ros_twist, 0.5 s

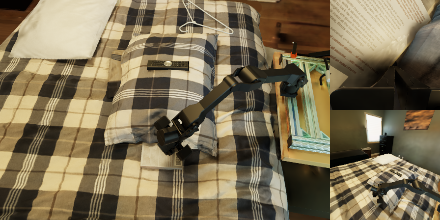R 479 283 71, 42 -17 -89, 72 -54 44, 0. Camera 381 857 1084, 11 -59 -80, -98 -18 0

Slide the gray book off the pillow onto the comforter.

twist: {linear: {x: -0.003, y: 0.000, z: -0.010}, angular: {x: -0.08, y: -0.02, z: 0.01}}
gripper: {position: 0.000}
